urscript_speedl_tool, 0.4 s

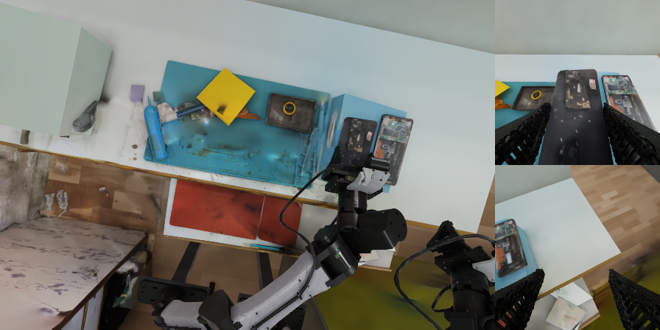R 471 614 -237, 39 77 51, 79 1 -62, 93. L 244 658 -58, 18 52 84, 98 0 -21, 75. Camera 806, 1 99 -12, 100 -1 0

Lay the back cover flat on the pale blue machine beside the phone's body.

speedl(in_tool([0.000, 0.000, 0.000, 0.00, 0.00, 0.00]), a=5) # right
rq_move(0) # right
speedl(in_tool([-0.010, 0.001, 0.008, 0.01, -0.01, 0.01]), a=5) # left
rq_move(63) # left
